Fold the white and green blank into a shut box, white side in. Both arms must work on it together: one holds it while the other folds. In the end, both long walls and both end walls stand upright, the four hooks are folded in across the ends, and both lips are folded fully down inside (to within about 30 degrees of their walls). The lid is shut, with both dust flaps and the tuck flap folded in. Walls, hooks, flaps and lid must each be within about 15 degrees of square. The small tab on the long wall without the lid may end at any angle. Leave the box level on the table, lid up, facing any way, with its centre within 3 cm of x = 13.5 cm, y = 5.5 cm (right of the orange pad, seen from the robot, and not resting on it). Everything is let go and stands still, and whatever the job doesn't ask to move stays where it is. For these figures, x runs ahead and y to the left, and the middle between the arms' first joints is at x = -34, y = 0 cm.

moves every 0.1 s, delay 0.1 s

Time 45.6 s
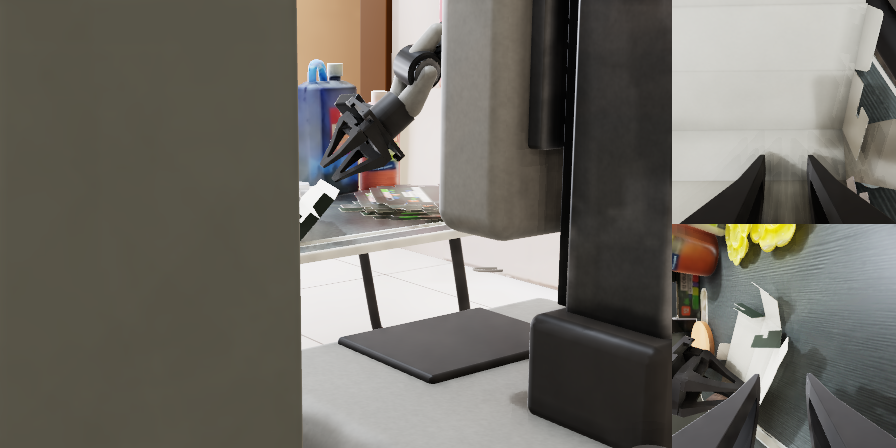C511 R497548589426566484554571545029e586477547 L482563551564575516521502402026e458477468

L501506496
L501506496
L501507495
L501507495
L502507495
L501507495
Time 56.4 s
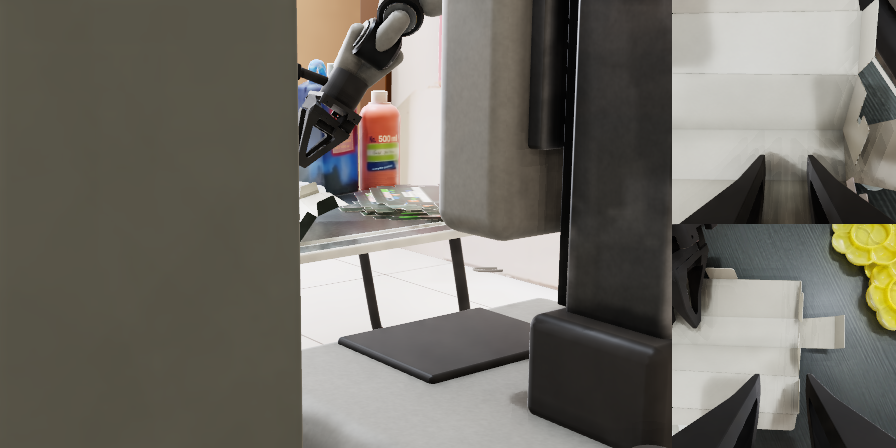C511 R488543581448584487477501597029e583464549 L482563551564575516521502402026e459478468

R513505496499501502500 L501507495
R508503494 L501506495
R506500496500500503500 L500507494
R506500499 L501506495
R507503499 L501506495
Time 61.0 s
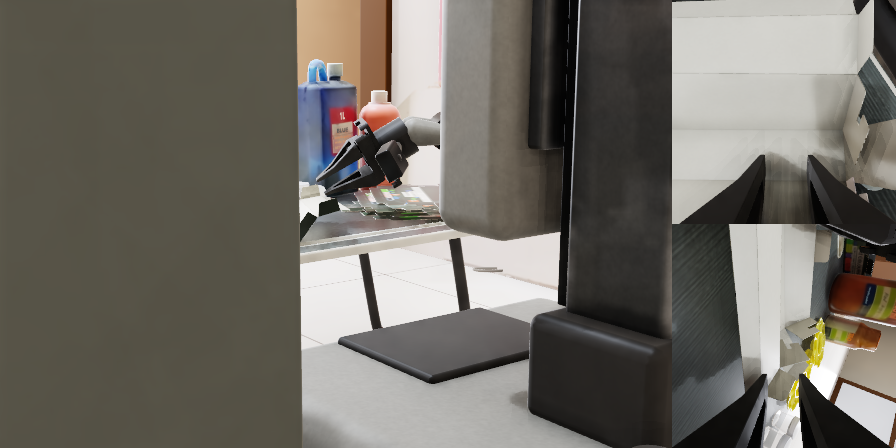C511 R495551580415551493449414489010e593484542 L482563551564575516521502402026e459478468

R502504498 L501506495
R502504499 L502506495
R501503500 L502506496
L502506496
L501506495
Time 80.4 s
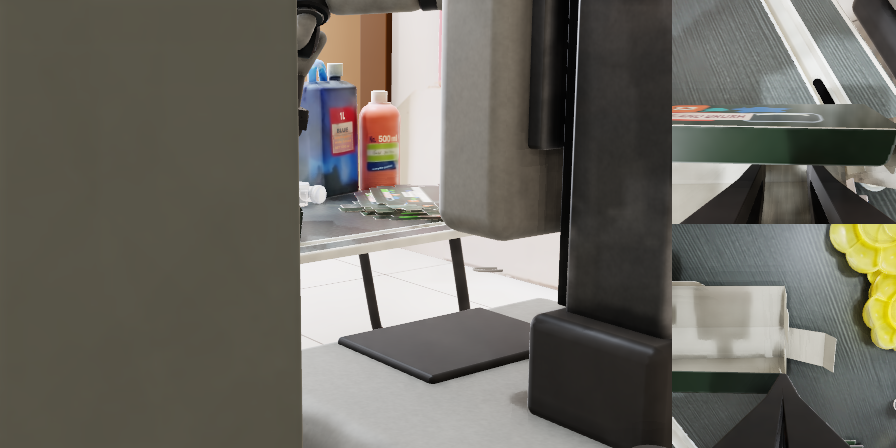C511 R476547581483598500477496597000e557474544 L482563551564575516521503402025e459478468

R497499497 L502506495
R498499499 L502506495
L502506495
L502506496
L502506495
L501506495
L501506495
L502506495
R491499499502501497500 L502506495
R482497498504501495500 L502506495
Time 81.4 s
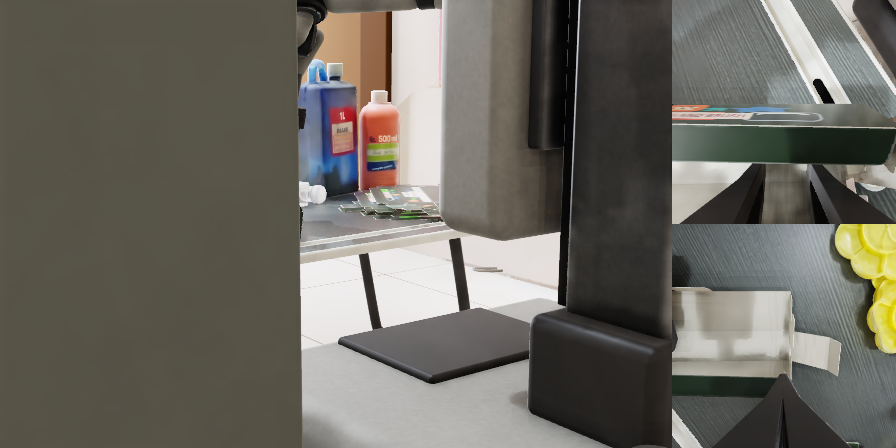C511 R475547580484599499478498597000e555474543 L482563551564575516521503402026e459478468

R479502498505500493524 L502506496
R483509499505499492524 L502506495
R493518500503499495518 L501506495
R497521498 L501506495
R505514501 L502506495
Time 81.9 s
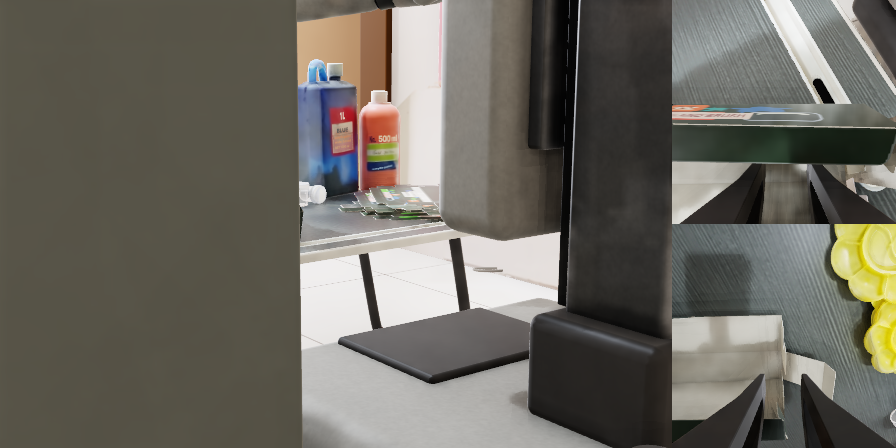C511 R470552580494600504478495597022e542472538 L482563551564575516521503402026e459478468

R511504504 L502506495
R512496506 L502506495
R513495506 L502506496
R514496506 L502506495
R514497506 L501506495
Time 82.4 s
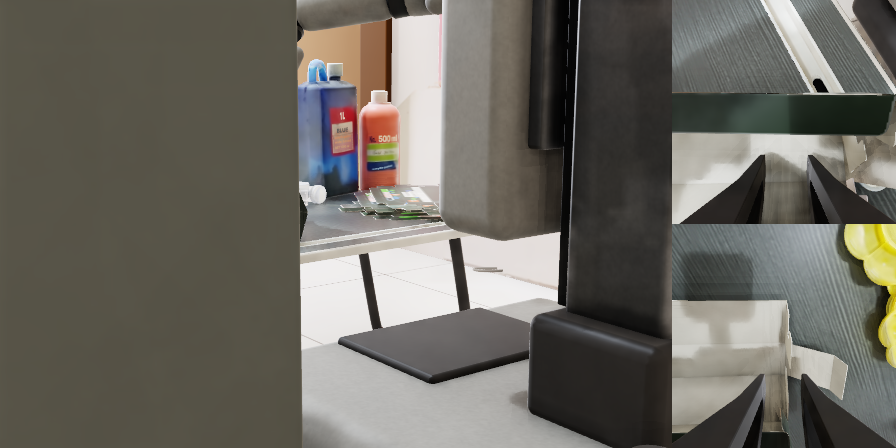C511 R474554580493600503477495597022e547474540 L482563551564575516521503402026e459478468

R514498506 L501506495
R514498506 L502506495
R509499505 L501506495
R508500504 L502506495
R507500503 L502506495
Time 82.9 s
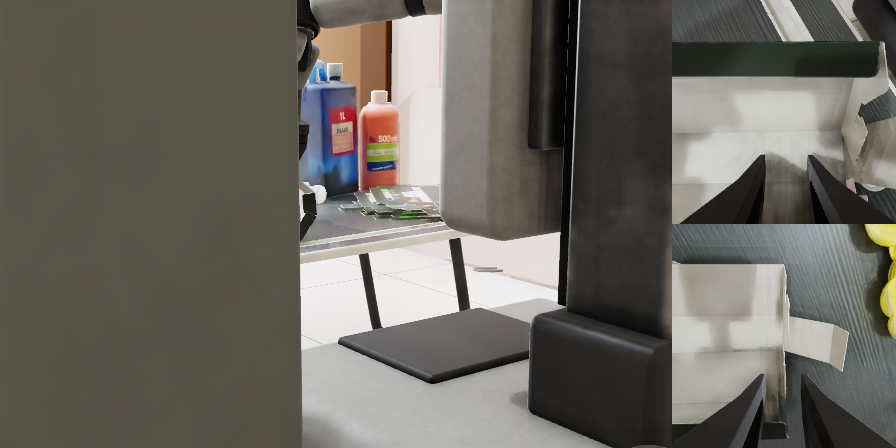C511 R479553582493600504477495597022e552474542 L482563551564575516521503402026e459478468

R508500503 L502506496
R506501503 L502506495
R506501503 L501506495
R506501503 L501506495
R507502503 L502506495
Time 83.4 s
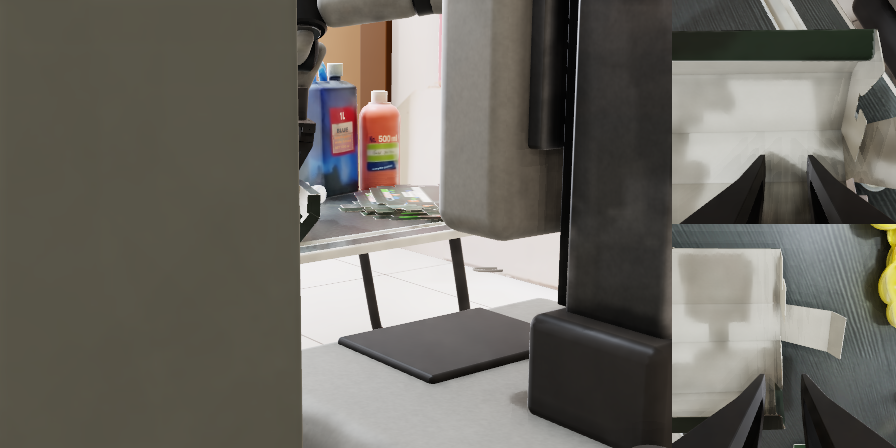C511 R481552583493600504477494597022e555474543 L482563551564575516521503402026e459478468

R507502502 L502506495
R505502500 L502506495
R503502500 L502506495
R502502500 L502506495
R501501500 L502506495
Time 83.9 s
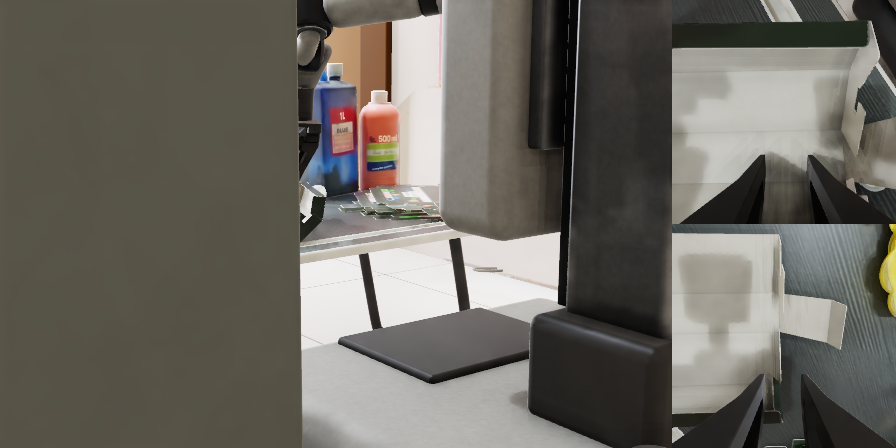C511 R483553584493600505477494597022e556474544 L482563551564575516521503402026e459478468

L502506495
L502506495
L502506495
L502506495
L502506495
L502506495
R502501501 L502506495
R503502501 L502506495
R503502501500500500477 L502506495
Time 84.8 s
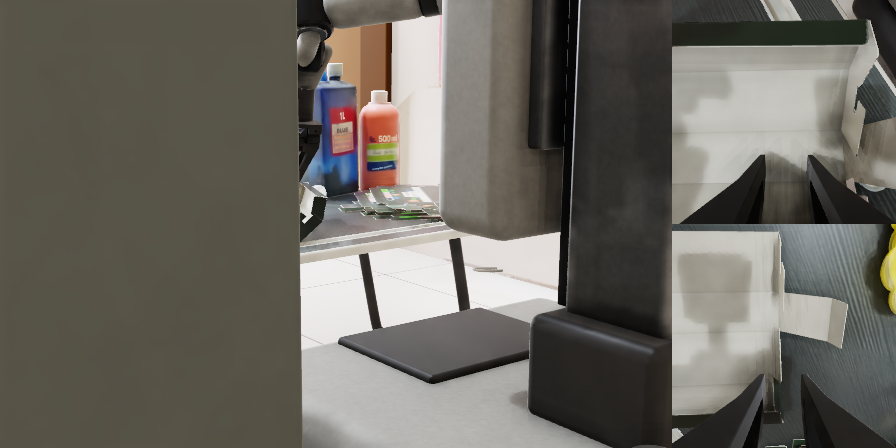C511 R484553584493600505477493597022e557474544 L482563551564575516521503402026e459478468

R501501501500500500477 L502506495
R500500501500500500490 L502506495
R500499502 L502506495
R499499501 L502506495
R499498501 L502506495
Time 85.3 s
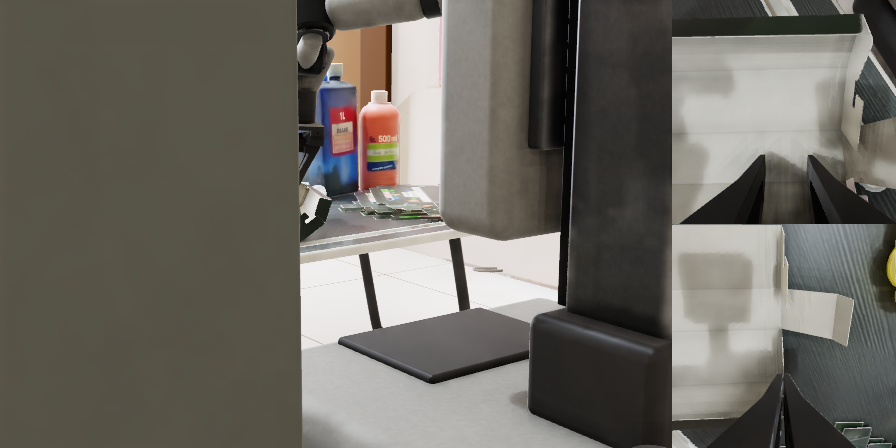C511 R484554583493600505478494597001e557474544 L482563551564575516521503402026e459478468

L502506495
L502506495
L501506495
L501506495
L502506495
L501506495
L502506495
L502506495
R500501500500500500523 L502506495
R500500500500500500523 L501506495
R500500500500500500517 L502506495
L502506495
L501506495
L502506495
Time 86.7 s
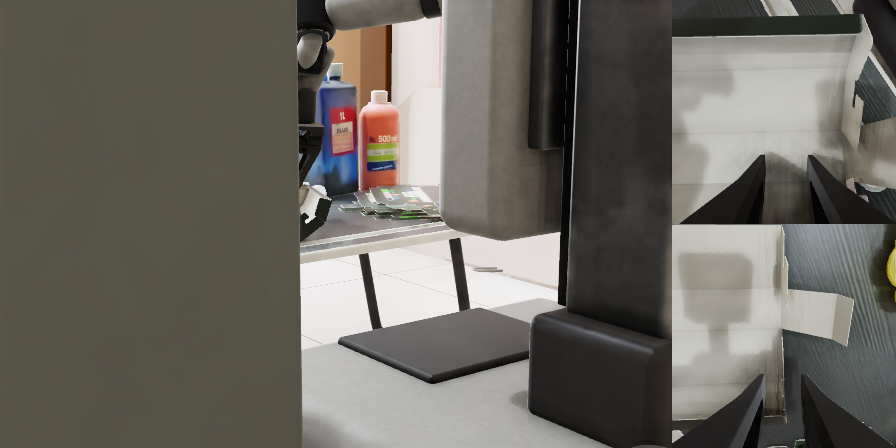C511 R484554583493600505478494597022e557475544 L482563551564575516521503402026e459478468

L502506495
L501506495
L502506495
L502506495
L502506495
L502506495
L501506495
L502506495
L501506495
R491496498498499504500 L501506495
R482491496497499507500 L502506495
R478492492496499509500 L502506495
R479497486495499510500 L502506495
R488504478495499510500 L502506495
R499508475497499510500 L502506495
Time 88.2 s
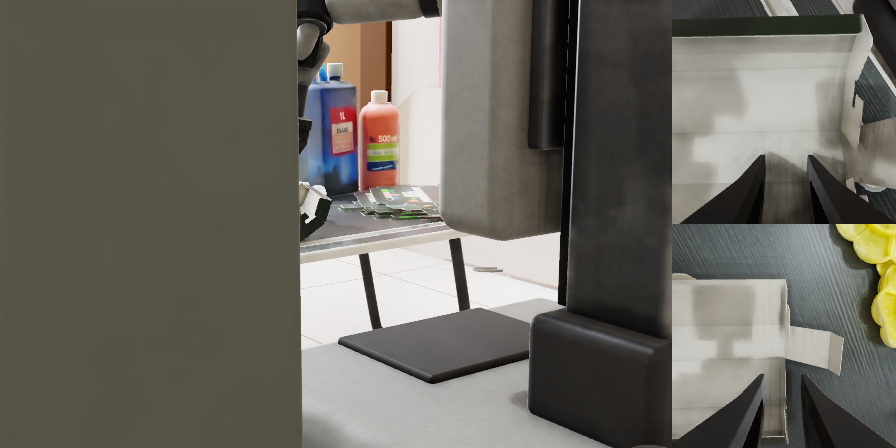C511 R476550580481598499477497597022e558477544 L482563551564575516521503402026e458477468

R506517485498500505489 L500498496
R508525494499502500489 L498489498
R504525500500501500494 L487479496497499507500
R497521498 L478470497496498514500
R497512501 L480471505500498510500
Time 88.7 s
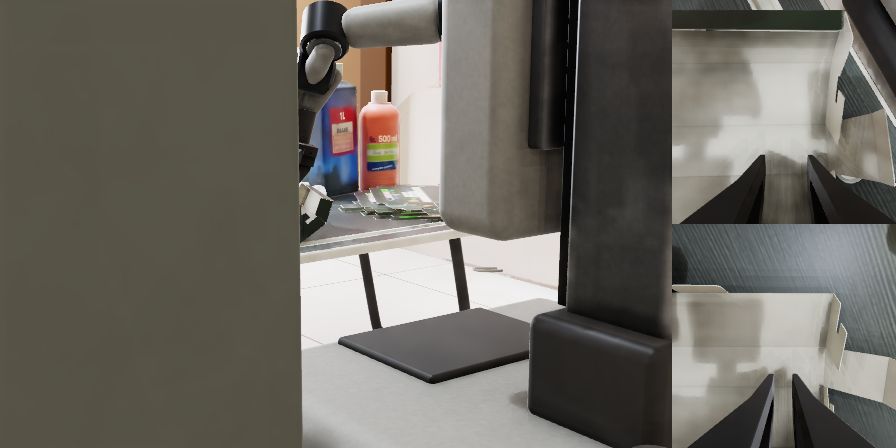C511 R478559573475597495477499597011e563484542 L481561547559580511521498402026e457474466

R499509501 L477478505501499509500
R498508501 L472487496499499511500
R498510502 L470497492498500513500
R499510501 L470504497499500514500
R500507501 L484515499499500509500
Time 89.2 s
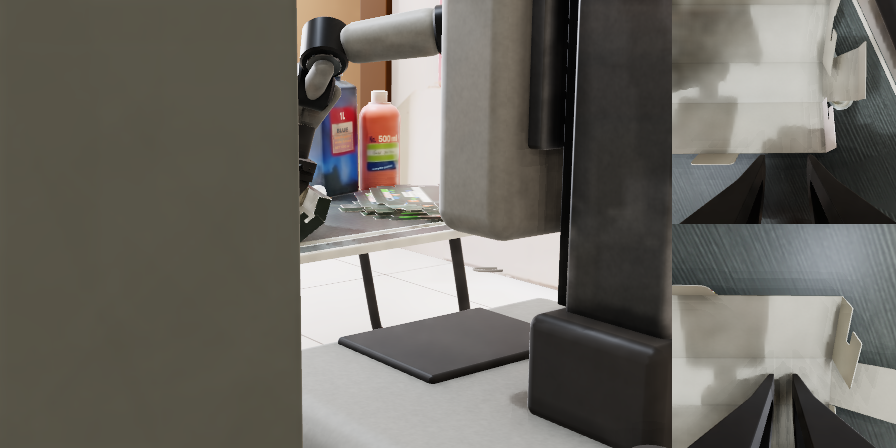C511 R477563574474596495477498597011e562486541 L469556546542590509523500403026e453464464

R502506500 L494521501500500504500
R503506500 L506515505
R503506500 L511509506
R502506500 L511500508
R500500500 L500500500500500500500
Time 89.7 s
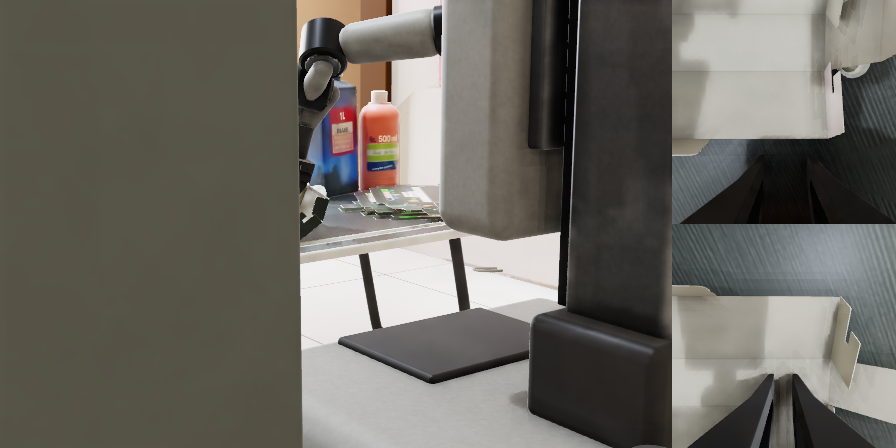C511 R476564574473596496477498597011e562486541 L466564544536593507523499403025e455467465

R500500500 L500500500
L496499499
L497499500
R500503500 L498497502502500499505
R500505500 L500496503502501499505
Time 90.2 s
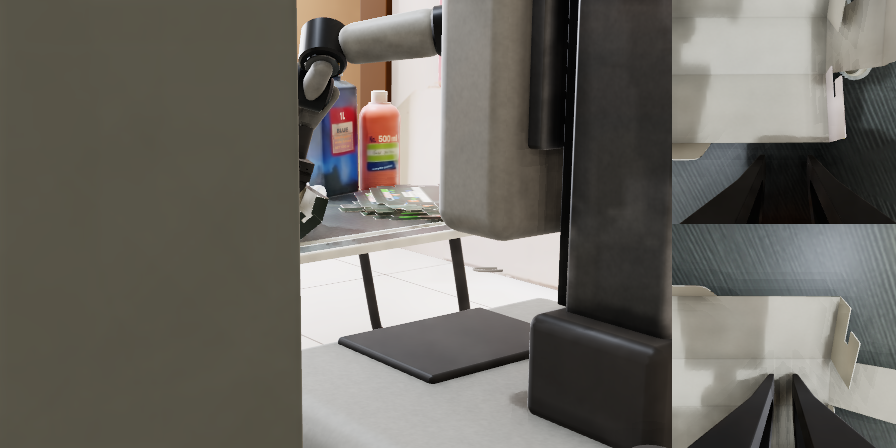C511 R476564574473596496477498597011e561486541 L466564544536593508523499403026e455467466

R501506500 L502497503
R502507500 L503496505
R502507499 L505497505
R503507499 L506497506
R503507499 L506494506
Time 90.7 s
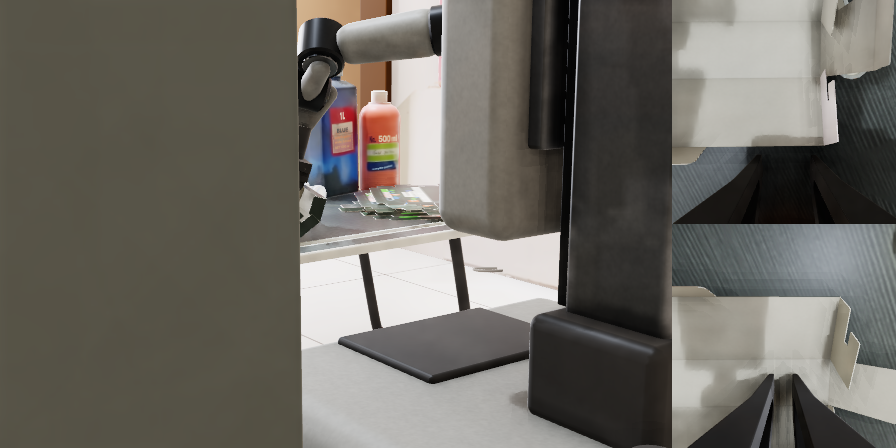C511 R475564574473596496477498597011e561486541 L466564544537593508522499403029e455467465

R503507499 L507490506
R503507499 L508488506
R504507499 L506487507
R504507499 L508486508
R503506498 L509487507
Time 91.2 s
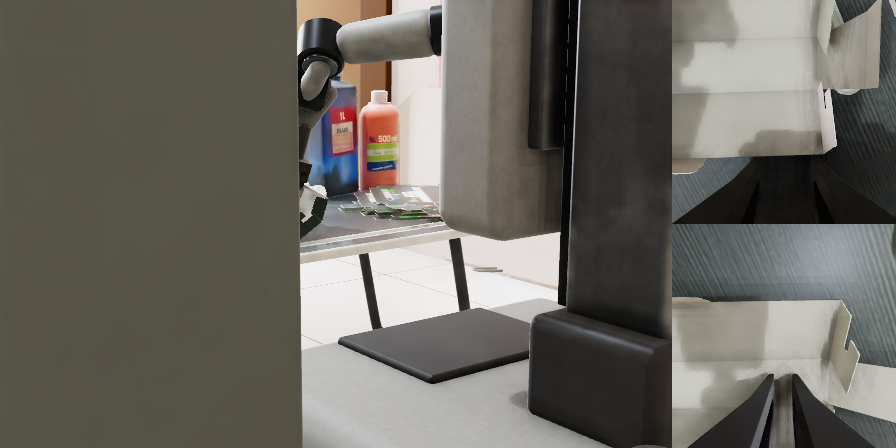C511 R475564575473596496477497597011e560486540 L469562544536593507522499403030e454466465

R503506498 L510488507
R503506498 L511489507
R502506497 L511490507
R502506497 L512491506
R503506498 L511493506
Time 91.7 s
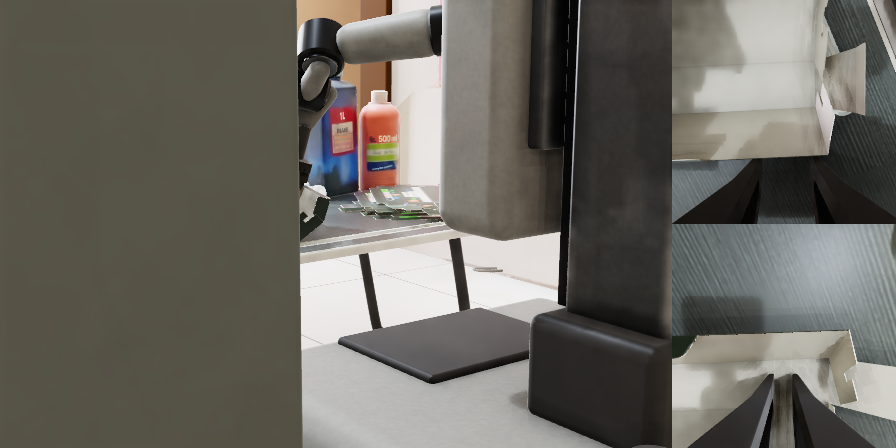C511 R475564575473596496477497597011e560486540 L472560545536593508522499403030e454464465

R503506498 L512493507
R502506498 L508494506
R502506498 L506494506
R503506498 L498481503
R504506498 L492467501
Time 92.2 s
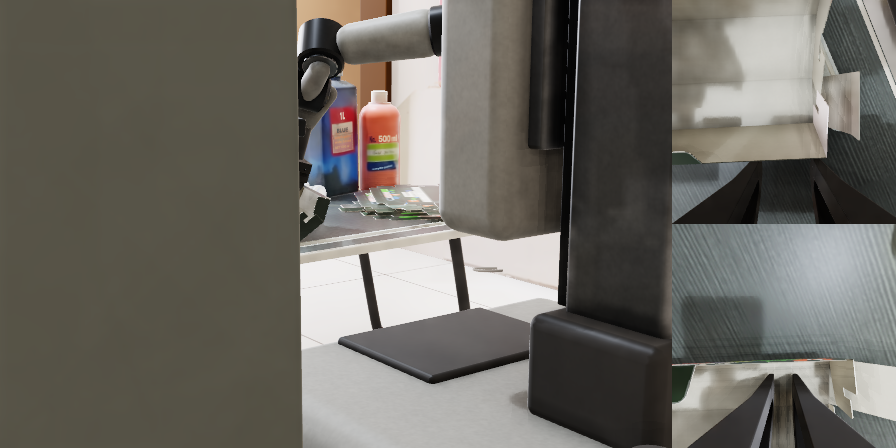C511 R475564575473596496477497597011e560486540 L475559546536593508522499403030e454463465

R503506498 L491471503
R502506498 L498477495500499505500
R503506497 L512480489499499507500
R504506498 L516478493500501506500
R503506498 L510483498499500505500
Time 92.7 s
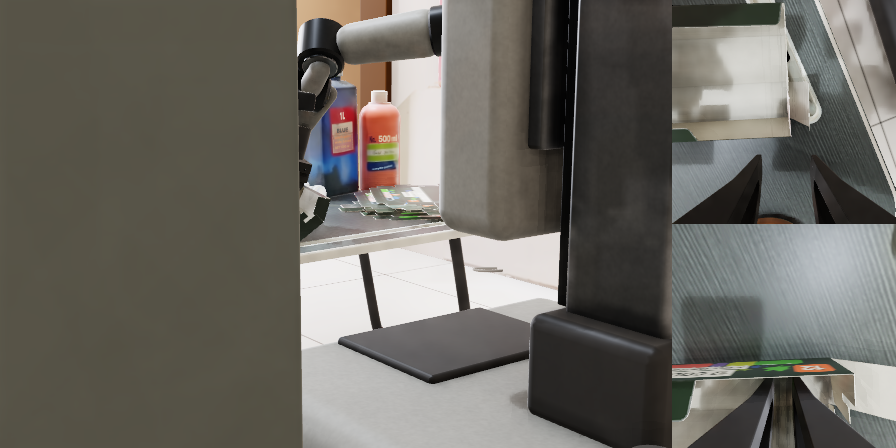C511 R475564575473596496477497597011e560486540 L478549542531595506522499402030e452455462

R502506498 L508490497497499504500
R502506497 L510495495496500503500
R503506498 L512494498496501502500
R504506498 L512492501497501501500
R503506498 L510493500
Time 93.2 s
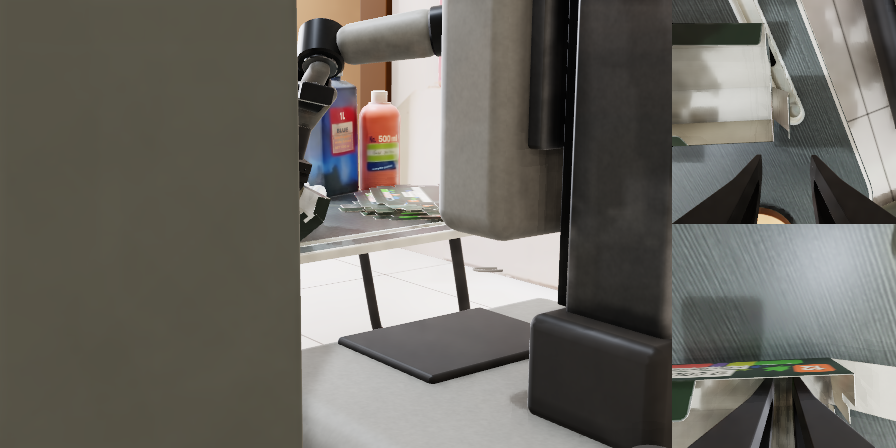C511 R475564575473596496477497597011e560486540 L480547539524597501523496403030e453451463

R503506497 L507495499
R503506498 L506498500497501500500
R502506498 L505500501496500500500
R503506497 L507500502496501500500
R503506498 L505500501496501500500
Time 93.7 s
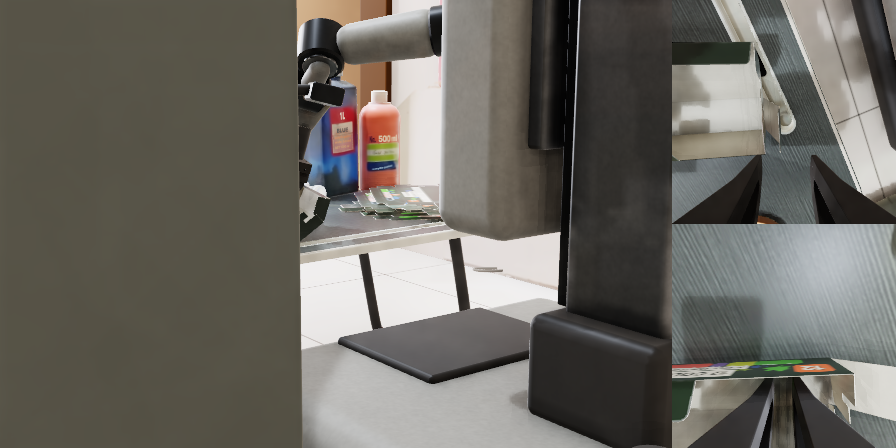C511 R475564575473596496477497597011e560486540 L483547539523597497523492403030e454451465

R503506498 L504499501
R503506498 L503497502
R503506498 L502497502
R502506498 L501497501
R502506497 L501497502
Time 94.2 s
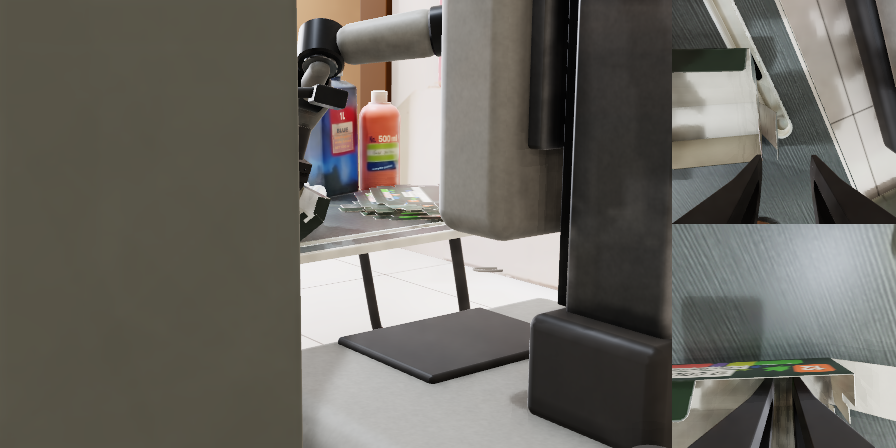C511 R475564575473596496477497597011e560486540 L484548539523597494522489403030e455452467

R503506498 L501497502
R504506498 L501498501
R504506498
R503506498
R502506498
R502504497 L506506504503497500486
R503503498 L512512507506494501486
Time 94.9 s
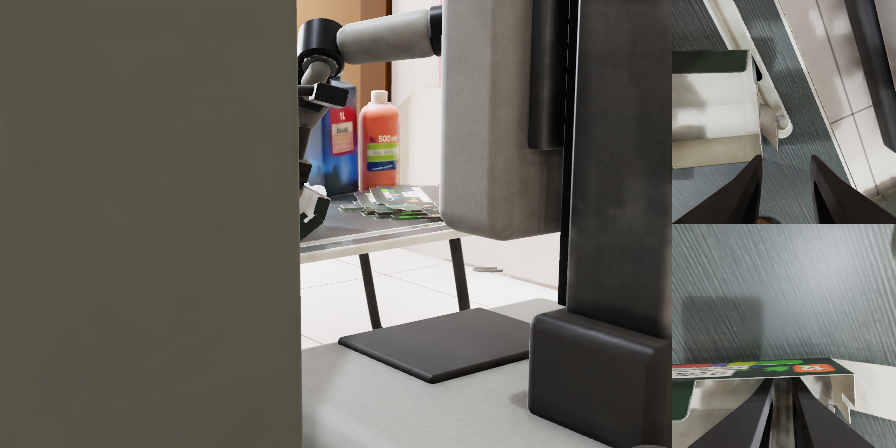C511 R475564575473596496477497597011e560486540 L484547539523597494523489403027e455452467

R503503498 L512516505506495501493
R502503497 L511515500505499500500
R502503498 L504512498503500501500
R502503498 L502510498
R502503498 L499506500
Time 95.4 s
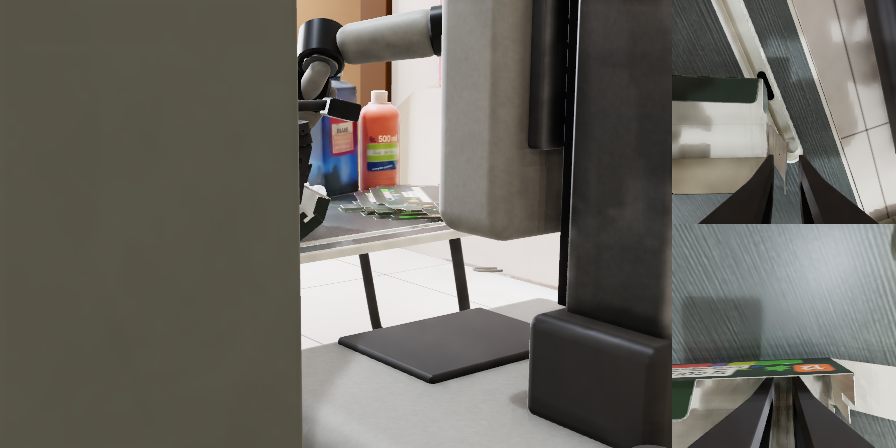C511 R475564575473596496477497597011e561486540 L488552540522598502528496404015e455455468

R502503498 L500504501
R502503498 L499503501501500500485
R502503498 L500503501501500500485
R502503498 L499503500
R502503498 L499503500
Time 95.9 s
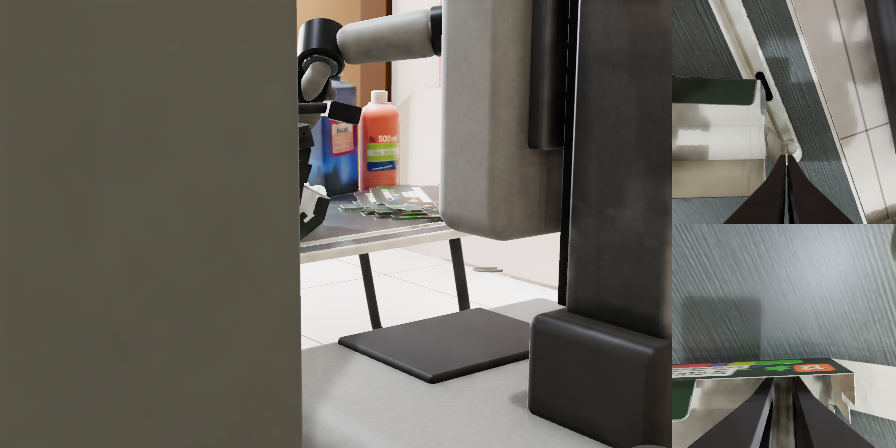C511 R475564575473596497477497597011e561486540 L488553540522598502528496404001e455456468

R502503498 L499503501
R502503498 L499503500
R502502499 L500504497496500499500
R502503499 L501505494492500498500
R502503499 L501507492489500497500
R502502499 L501508491489499497500
R502503498 L501509492489499497500
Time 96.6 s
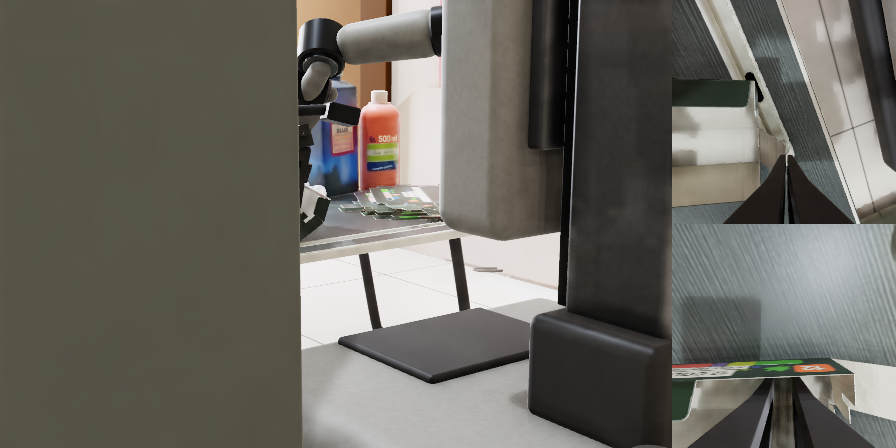C511 R475564575473596497477497597011e561486540 L488553539524597492527486405001e457457470

R502503499 L502508494489499497500
R502503499 L501508495489500497500
R502503498 L500506498490500497500
R502503499 L499503500494500498500
R502503499
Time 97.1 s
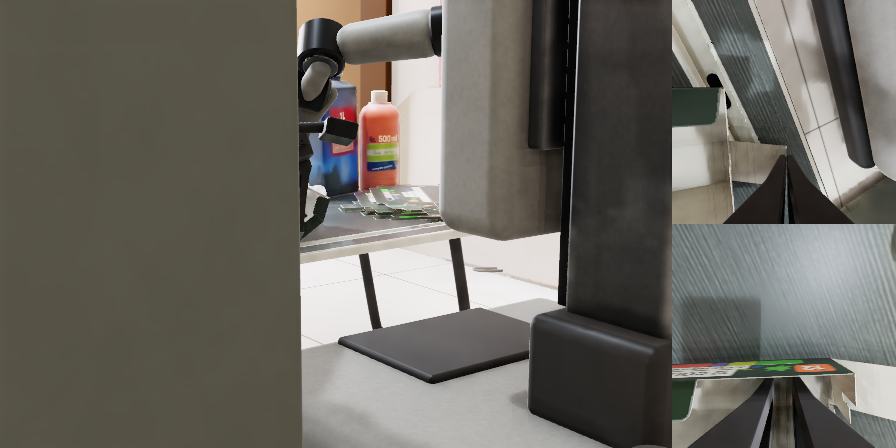C511 R475564575473596497477497597011e561486540 L489557536530592474526466409001e460460475

R502503499
R502503498 L499499501
R502503498 L498499501501500501516
R502503499 L498499501501500501516
R502503499 L499499501500500500512
R502503499
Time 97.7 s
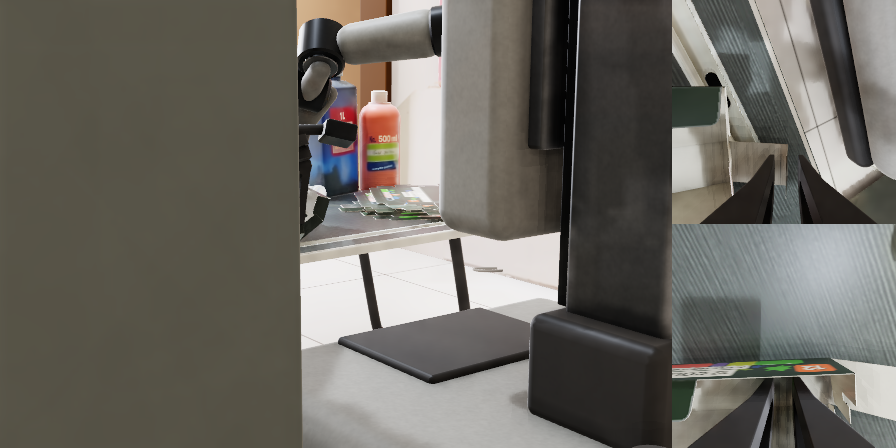C511 R475564575473596497477497597011e561486540 L489558536529592474526466410015e461460476

R502503499
R502503499
R502503499
R502503499 L499493500502500501500
R502503499 L499486501504500501500
R502503499 L497488502503500501500
R502503499 L494490501506499502500
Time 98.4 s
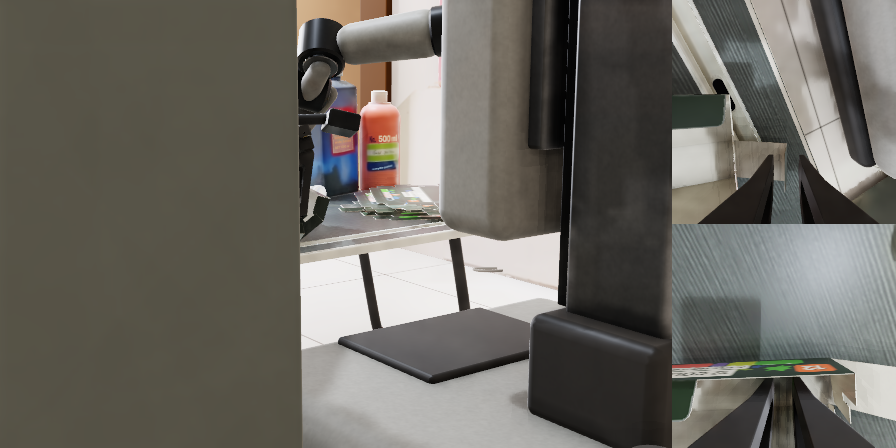C511 R475564575473596497477497597011e561486540 L490554537529593477525469408015e459458474

R502503499 L496490500510499503500
R502503499 L496489500510499503500
R502503499 L495492500507499503500
R502503498 L494495499510499503500
R502503498 L495495499514499504500
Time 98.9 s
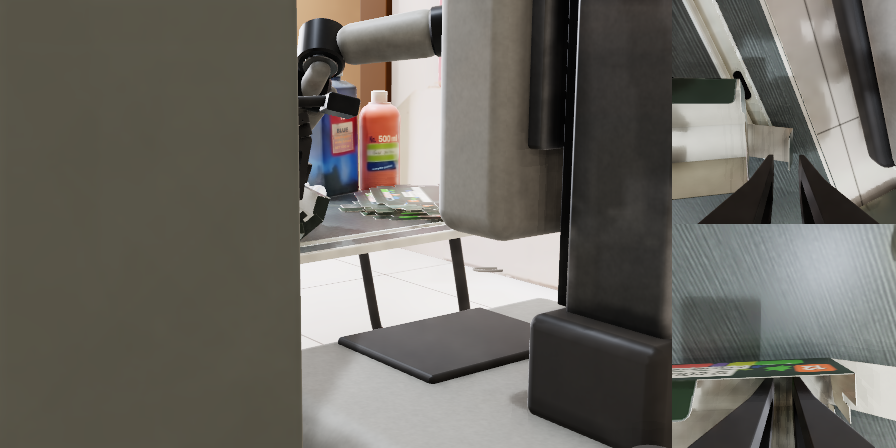C511 R475564575473596497477497597011e561486540 L488550538525597492526485405015e456454469

R502503499 L494497497511499503500
R502503498 L493499501510499503535
R502503499 L495500505512499504535
R502503499 L497501504512500504521
R502503499 L498502500506500502500
